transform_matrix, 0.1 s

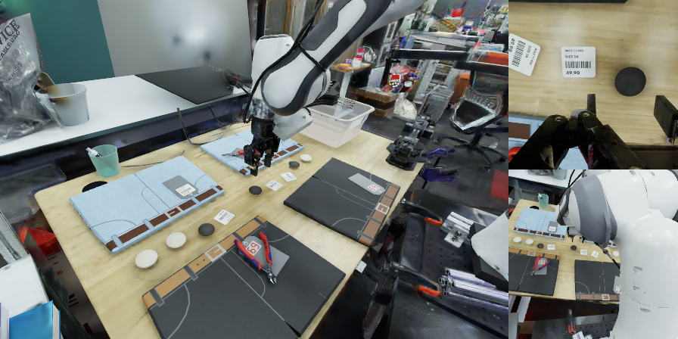R 597 78 80, -1 -1 -100, 10 99 -1, 59. Camera 308 608 481, 42 -71 -56, -83 -55 7
matrix: -0.994 0.105 -0.006 0.597 0.105 0.994 -0.009 0.078 0.005 -0.009 -1.000 0.080; gripper: 0.059

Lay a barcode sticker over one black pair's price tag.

matrix: -0.995 0.098 -0.003 0.595 0.098 0.995 0.003 0.066 0.003 0.002 -1.000 0.084; gripper: 0.058
